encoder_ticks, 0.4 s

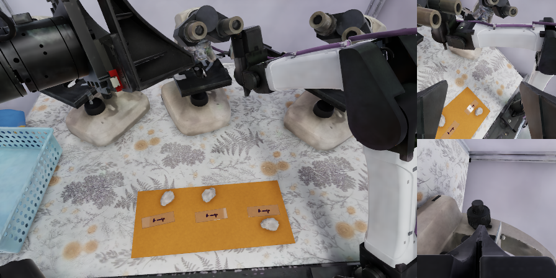R joints 24 123 85 8 58 -59, 525 -244 170, 77 -58 -26, 14 -24 96, 0. L joints -42 57 66 -15 13 -30, 217 42 398, 59 -80 -10, -67 -56 49, 87. Camera -47 -2 571, 61 -2 -79, -5 -100 -1
2319,3446,3014,2142,2709,1381,0,1569,2691,2802,1873,2195,1709,87

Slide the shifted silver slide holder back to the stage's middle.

2316,3479,3035,2201,2801,1357,0,1569,2691,2802,1873,2195,1709,87
